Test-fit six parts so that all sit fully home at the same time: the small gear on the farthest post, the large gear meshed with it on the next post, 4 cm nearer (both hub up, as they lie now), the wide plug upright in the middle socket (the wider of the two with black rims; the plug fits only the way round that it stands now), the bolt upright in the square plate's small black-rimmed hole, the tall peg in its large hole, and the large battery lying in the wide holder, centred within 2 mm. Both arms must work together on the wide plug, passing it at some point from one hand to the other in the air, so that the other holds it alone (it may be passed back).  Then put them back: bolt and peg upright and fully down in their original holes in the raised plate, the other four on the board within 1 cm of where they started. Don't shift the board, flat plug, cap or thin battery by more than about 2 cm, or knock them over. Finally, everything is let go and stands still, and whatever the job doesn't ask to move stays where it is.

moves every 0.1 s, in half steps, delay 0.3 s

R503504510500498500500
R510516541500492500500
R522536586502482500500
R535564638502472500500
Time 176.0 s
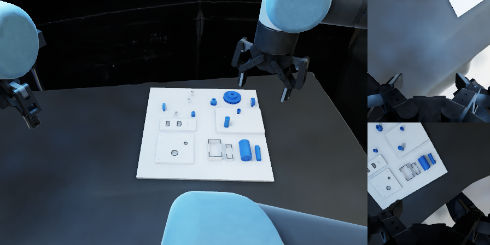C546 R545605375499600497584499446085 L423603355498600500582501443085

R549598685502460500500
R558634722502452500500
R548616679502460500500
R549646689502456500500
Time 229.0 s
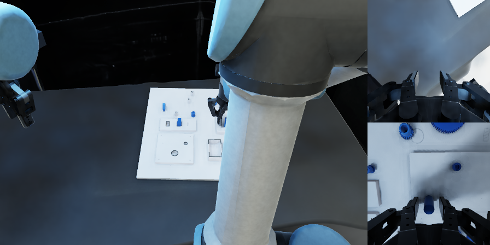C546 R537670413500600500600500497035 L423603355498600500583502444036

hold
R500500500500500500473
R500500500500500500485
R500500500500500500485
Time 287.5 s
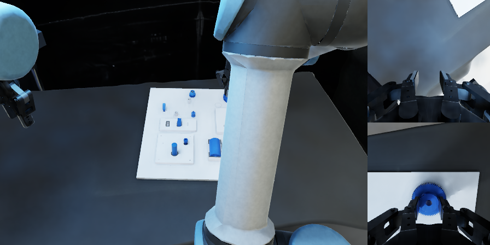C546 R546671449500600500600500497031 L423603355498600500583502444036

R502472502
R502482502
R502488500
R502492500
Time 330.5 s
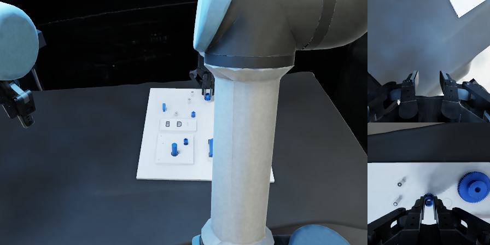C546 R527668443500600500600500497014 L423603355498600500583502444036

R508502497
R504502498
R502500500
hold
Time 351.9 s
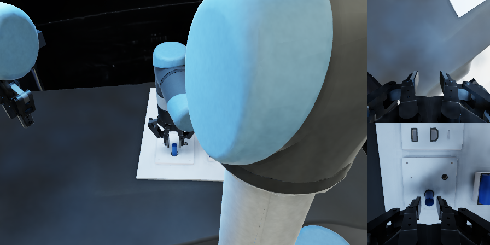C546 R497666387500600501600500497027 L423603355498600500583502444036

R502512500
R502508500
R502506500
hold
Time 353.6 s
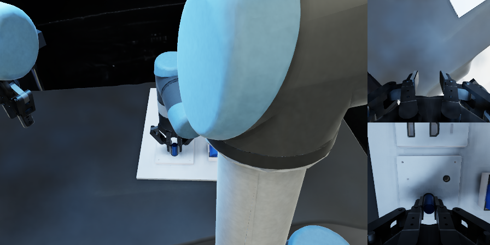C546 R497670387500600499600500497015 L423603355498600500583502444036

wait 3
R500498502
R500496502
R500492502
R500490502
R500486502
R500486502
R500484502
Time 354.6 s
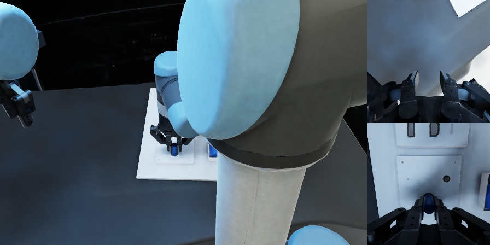C546 R497669387501600499600499497015 L423603355498600500583502444036

R500484502
R500482500
R500480500
R500482500
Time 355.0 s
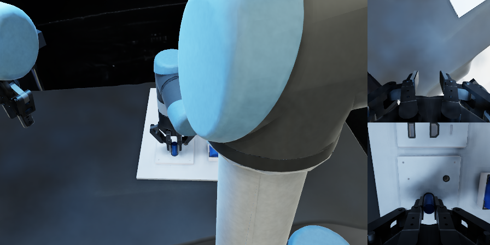C546 R497668387501600499600499497015 L423603355498600500583502444036

R500486498
R500490498
R500494498
R500494500
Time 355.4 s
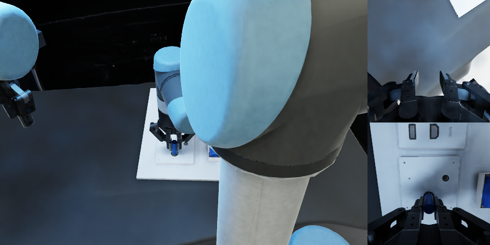C546 R497667387500600499600500497015 L423603355498600500583502444036

R500496500
hold
hold
hold
hold
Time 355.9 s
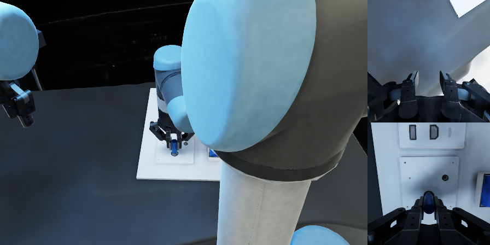C546 R497666387500600499600500497015 L423603355498600500583502444036

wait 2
R520500518
R574498567494500499490
R647496622488500499490
R722494663480500500490
R696496637482500500490
R717496629482502502490
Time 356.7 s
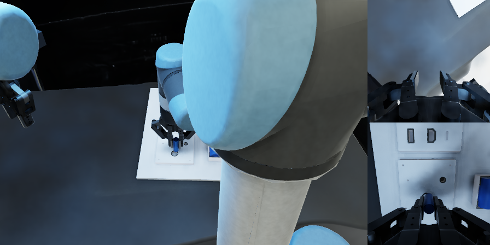C546 R500665390500600499600500497015 L423603355498600500583502444036

R688498596486502505490
R640500567490502503490
R593502541492500503490
R552504521
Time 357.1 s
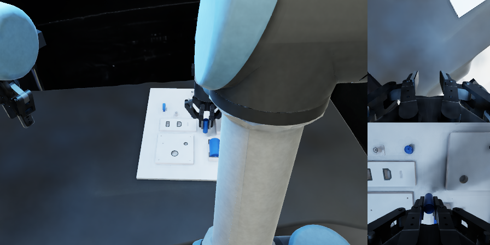C546 R526664409500600491600499497015 L423603355498600500583502444036

R527506511
R514506505
R508506503
R504504500
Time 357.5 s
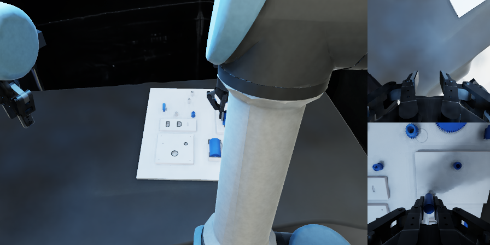C546 R537663414499599489600500497015 L423603355498600500583502444036

hold
hold
hold
hold
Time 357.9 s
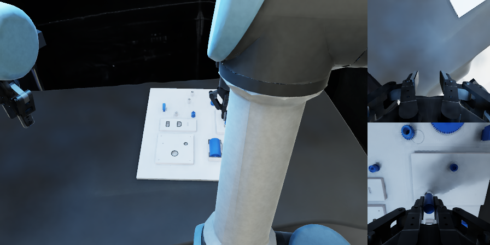C546 R538664414499599488600501497015 L423603355498600500583502444036

hold
R498502498
R498504498
R498506496
R498508496
R499508494
R499508494
R499508494
R499508494
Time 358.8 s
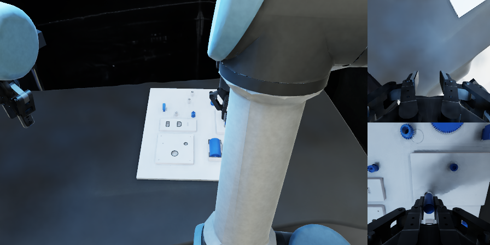C546 R538665414499599488600501497015 L423603355498600500583502444036

R498508496
R498508498
R498508498
R498508500
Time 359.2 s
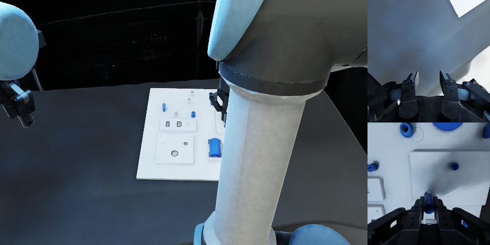C546 R538665413499599488600501497015 L423603355498600500583502444036

R498508500
R498508500508500499490
R498508498514500497490
R498506498514500497490
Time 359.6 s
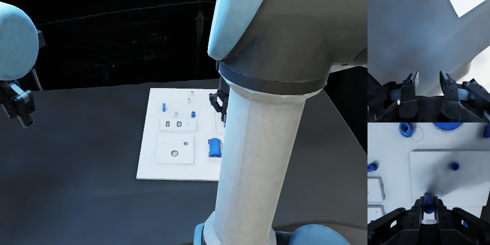C546 R538666413499599488600501497015 L423603355498600500583502444036

R498502498510500499490
R498500498508500499490
hold
hold
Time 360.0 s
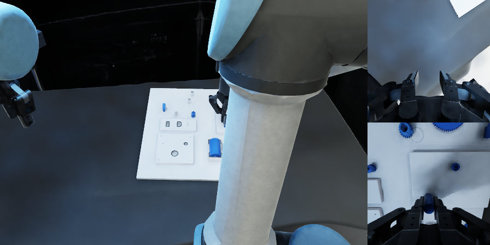C546 R538667413499600492600500497015 L423603355498600500583502444036

hold
hold
hold
hold
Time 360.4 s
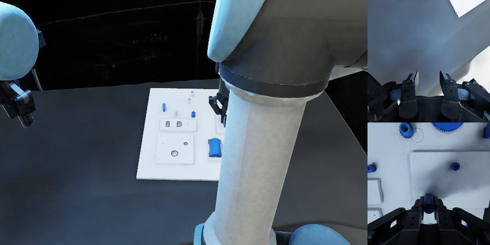C546 R538667413500600495600500497015 L423603355498600500583502444036

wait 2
R502502500506500501490
R500504498512500499490
R500510498512500499490
R500514498510500499490
R502516498506500499490
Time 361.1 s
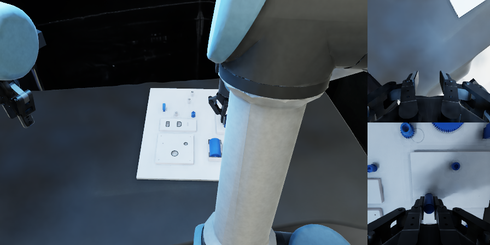C546 R537667413500600496600500497015 L423603355498600500583502444036

R502514498
R502512498
R500510498
R500508500500500500522
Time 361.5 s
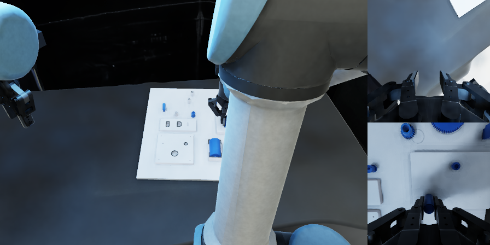C546 R537668413500600500600500497015 L423603355498600500583502444036

R500506502500500500522
R500506502500500500522
R500504500500500500522
R500490500500500500520
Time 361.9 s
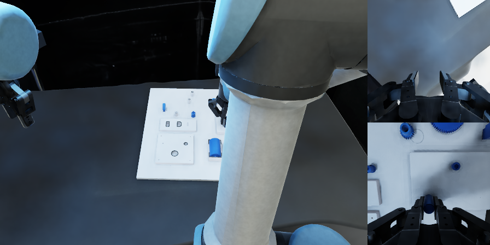C546 R538669413501600501600499497015 L423603355498600500583502444036

R500478500500500500506
R500466500
R500456502
R500450502
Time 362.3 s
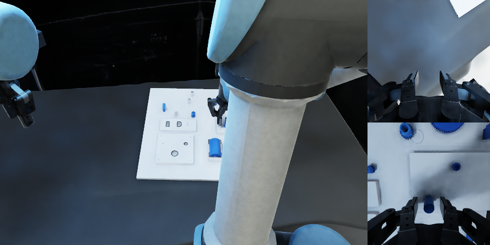C546 R538669413501600501600499497037 L423603355498600500583502444036

R500446502
R500448502
R500460502
R500472504
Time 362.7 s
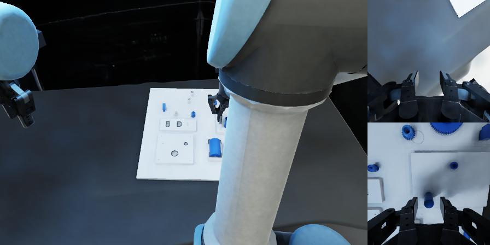C546 R538665412501600500600499497037 L423603355498600500583502444036

R500482504
R500488504
R500490504
R500492504
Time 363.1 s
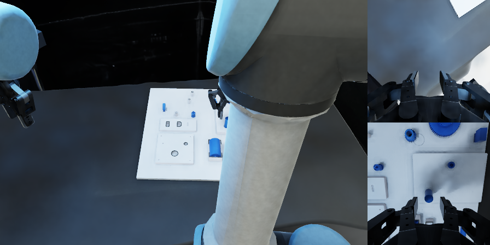C546 R537661412501600500600499497037 L423603355498600500583502444036

R500492502
R500494502
hold
hold
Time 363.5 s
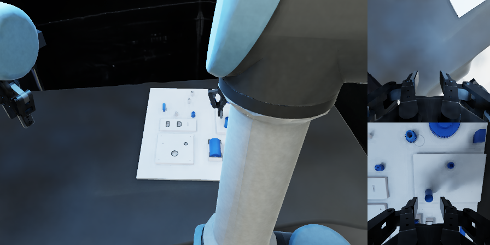C546 R537660413501600500600499497037 L423603355498600500583502444036

hold
hold
hold
R485508470
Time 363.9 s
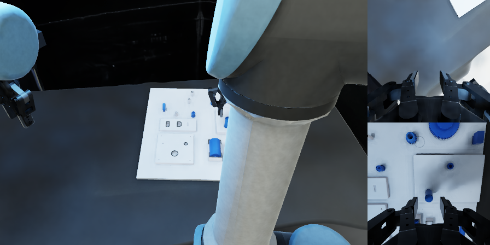C546 R537659413501600501600499497037 L423603355498600500583502444036

R452520409
R426534346498500502500
R422538328
R439530360
R461522404
R479512446
R488508473
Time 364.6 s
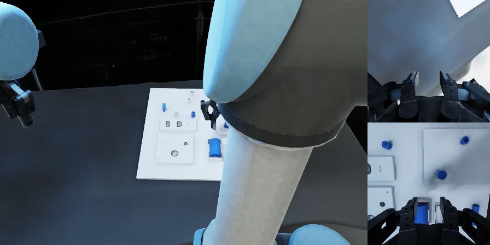C546 R529663397500600500600500497037 L423603355498600500583502444036

R495504486
R497504492
R498502496
hold
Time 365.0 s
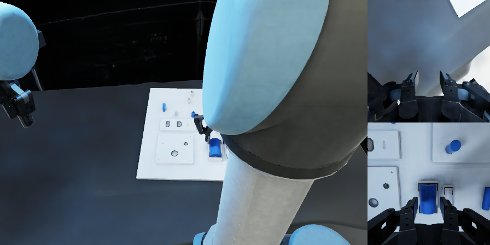C546 R527664390500600500600500497037 L423603355498600500583502444036

hold
hold
hold
R502512502
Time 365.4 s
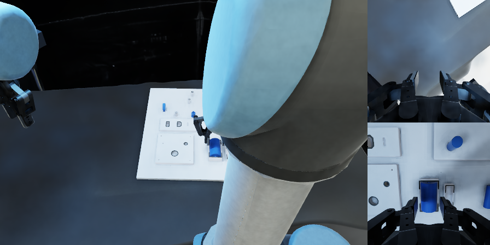C546 R527664390500600500600500497037 L423603355498600500583502444036

R502532502
R500544502
R500540500
R500530498
R500520498
R500512498
R500508498
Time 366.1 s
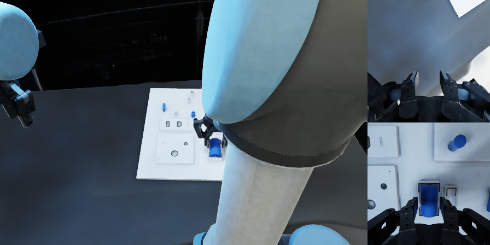C546 R527668390500600500600500497037 L423603355498600500583502444036

R500506498
R500504498
hold
hold
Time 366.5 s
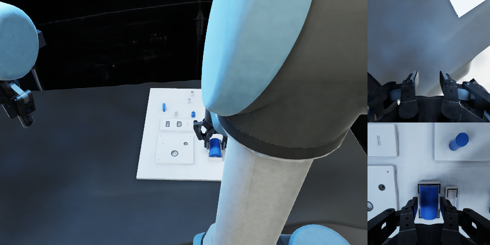C546 R527669390500600500600500497037 L423603355498600500583502444036

hold
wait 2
R500500500500500500463
R500500500500500500463
R500500500500500500463
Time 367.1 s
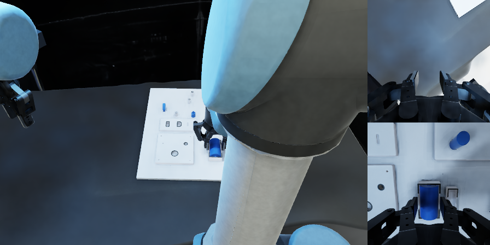C546 R527670390500600500600500497037 L423603355498600500583502444036

hold
R500500500500500500470
R500500500500500500470
R500500500500500500470
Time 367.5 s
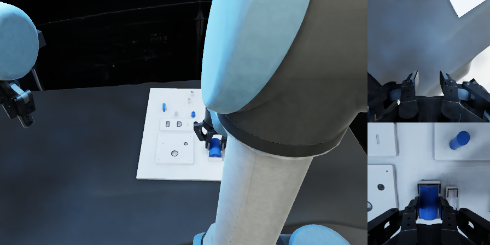C546 R527670390500600500600500497030 L423603355498600500583502444036

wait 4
R500498500
R500496502
R502484502
R502470502
R502460504
R500460504
R500456504
R500454502
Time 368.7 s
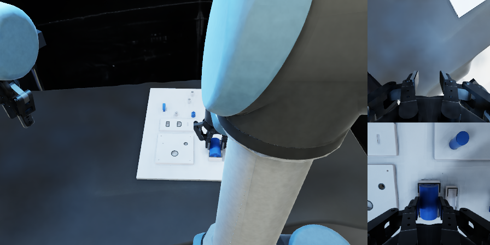C546 R527668389500600499600500497030 L423603355498600500583502444036

R500450502
R500460502
R502470502
R502480504
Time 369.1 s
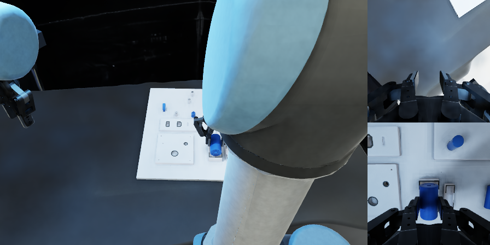C546 R527664389500600499600500497030 L423603355498600500583502444036

R502486504
R502490504
R500492504
R500494504
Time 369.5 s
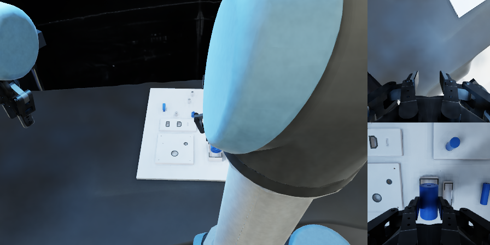C546 R527661389500600499600500497030 L423603355498600500583502444036

R500496504
hold
hold
hold
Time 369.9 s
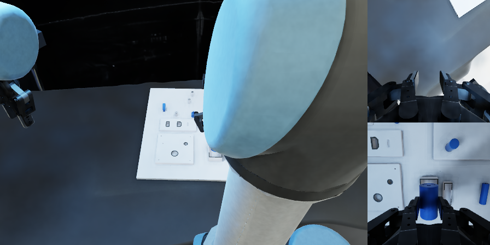C546 R527660389500600500600500497030 L423603355498600500583502444036

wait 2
R530512501
R590534500
R649556492500498500490
R662562485
R630550484
R588536484
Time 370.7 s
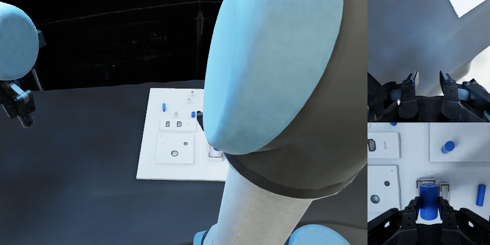C546 R532661390500600500600500497030 L423603355498600500583502444036

R547522488
R523514492
R511508493
R505506494
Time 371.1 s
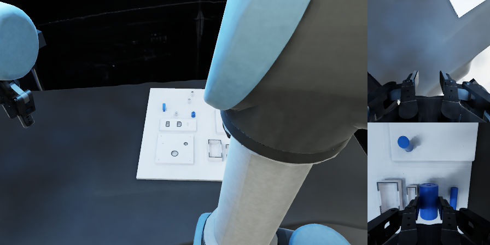C546 R547666389500600501600500498030 L423603355498600500583502444036

R503506494
R500504496
hold
hold
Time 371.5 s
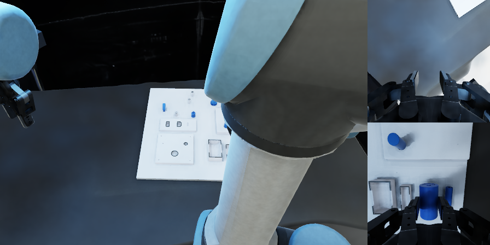C546 R549667389500600500600500498030 L423603355498600500583502444036

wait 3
R498504502500498500490
R498508502
R498510502
R498512502
R498512500
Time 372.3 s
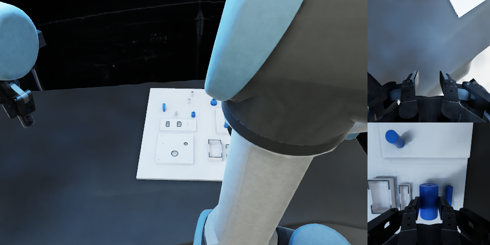C546 R549668388500600500600500498030 L423603355498600500583502444036

R498510500
R500506500
R500504500
R500502500498500500514
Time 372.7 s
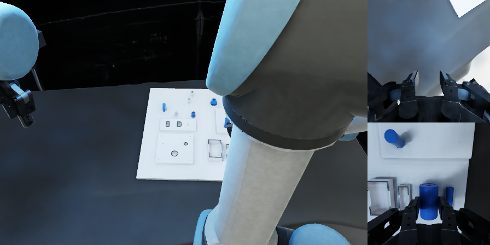C546 R549669388500600500600500498030 L423603355498600500583502444036

R500500500498500500511
R500500500498500500511
R500498500498500500511
R500486500500500500511
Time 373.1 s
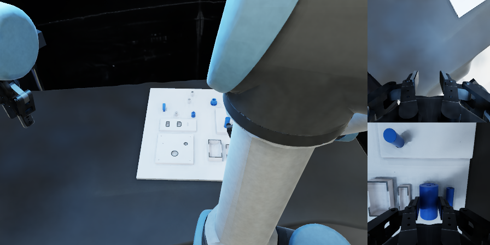C546 R549670388500600500600500498030 L423603355498600500583502444036

R500474502
R500464502
R500464502
R500472502
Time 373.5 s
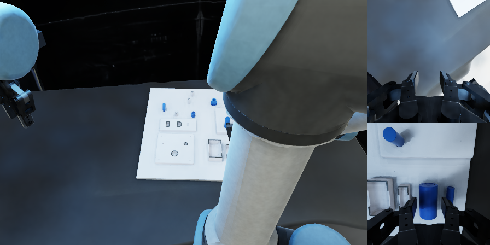C546 R549669388500600499600500499041 L423603355498600500583502444036

R500480502
R500488502
R500492502
R500494502
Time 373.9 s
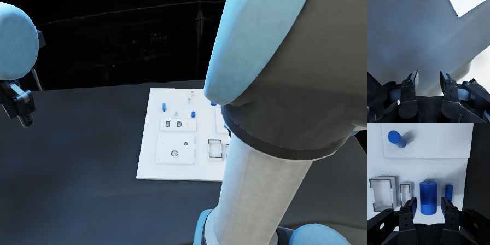C546 R549666388500600499600500499041 L423603355498600500583502444036

R502494502
R502494502
R502496502
hold
hold
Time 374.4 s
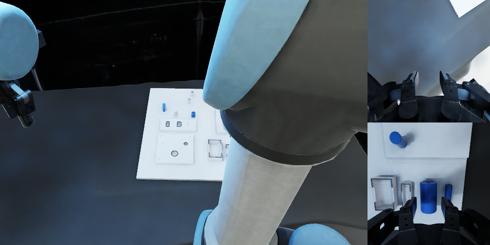C546 R549665388500600499600500499041 L423603355498600500583502444036

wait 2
R500494502
R501474506498508500500
R501442508498516500500
R503404510498528500500
R501366506498538500500
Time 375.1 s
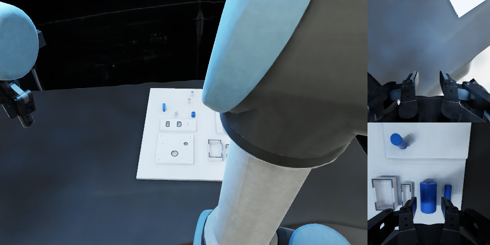C546 R549664388500600499600500498041 L423603355498600500583502444036

R498330496498546500500
R494302481498554500500
R490284461498556500500
R483278442496558500500
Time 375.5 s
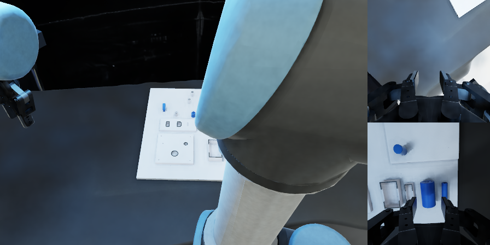C546 R549652390500600499599500486041 L423603355498600500583502444036

R481284426496556500500
R478304416496550500500
R478336418498542500500
R482378430498532500500
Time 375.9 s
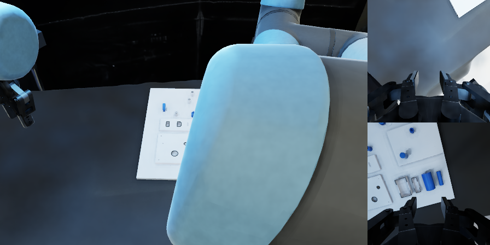C546 R548630387499600498594500467041 L423603355498600500583502444036

R487420451500522500500
R493454471500512500500
R496478484500506500500
R499490492
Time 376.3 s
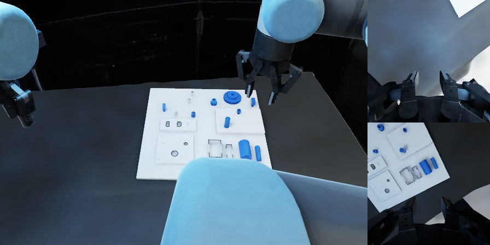C546 R546608376499600497586499449041 L423603355498600500583502444036

R498496496
hold
hold
hold
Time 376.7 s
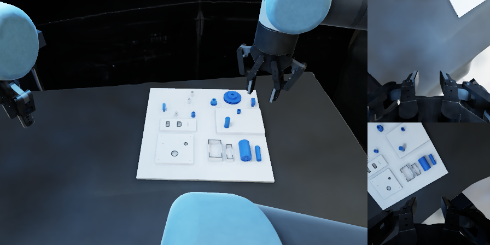C546 R545605375499600497585499447041 L423603355498600500583502444036

hold
hold
hold
hold
